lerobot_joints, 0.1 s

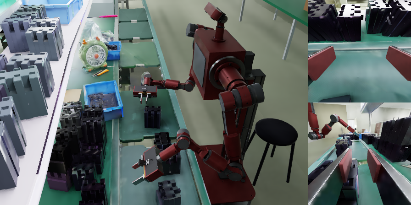R joints 104 -90 -67 -77 80 102 -90, 385 -166 167, 18 98 -8, 98 -18 -3, 27. L joints -76 -87 111 -137 18 74 -16, 469 420 144, 78 -1 -63, -2 -100 -1, 91. Camera 473 1313 1171, -9 -82 -56, -99 10 0
{"right_j1.pos": 103.6, "right_j2.pos": -90.4, "right_j3.pos": -67.3, "right_j4.pos": -77.2, "right_j5.pos": 79.6, "right_j6.pos": 101.7, "right_j7.pos": -89.7, "right_grip.pos": 29, "left_j1.pos": -75.8, "left_j2.pos": -86.6, "left_j3.pos": 110.8, "left_j4.pos": -137.3, "left_j5.pos": 17.7, "left_j6.pos": 74.3, "left_j7.pos": -15.8, "left_grip.pos": 99}

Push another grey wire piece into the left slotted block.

{"right_j1.pos": 106.0, "right_j2.pos": -87.8, "right_j3.pos": -66.5, "right_j4.pos": -85.1, "right_j5.pos": 72.6, "right_j6.pos": 98.4, "right_j7.pos": -78.1, "right_grip.pos": 33, "left_j1.pos": -75.6, "left_j2.pos": -86.8, "left_j3.pos": 111.0, "left_j4.pos": -137.2, "left_j5.pos": 18.1, "left_j6.pos": 74.1, "left_j7.pos": -15.8, "left_grip.pos": 99}
